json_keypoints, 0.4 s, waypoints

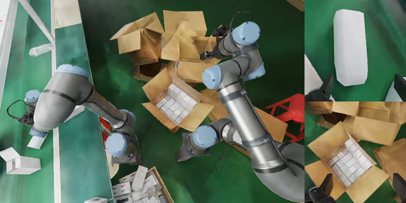R 372 -310 423, 48 -1 -88, 1 -100 2, 88. L 193 819 89, -28 46 -84, 32 87 37, 88. Camera -179 44 1029, 46 -2 -89, -9 -100 -2
{"right": {"points": [314.2, -309.5, 528.6, 371.2, -256.7, 422.5, 372.3, -364.3, 424.2]}, "left": {"points": [226.4, 763.9, 189.8, 210.2, 865.8, 108.3, 175.7, 771.9, 68.8]}}

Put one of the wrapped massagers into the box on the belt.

{"left": {"points": [224.3, 772.9, 187.2, 208.1, 863.7, 96.2, 177.6, 775.9, 66.4]}}
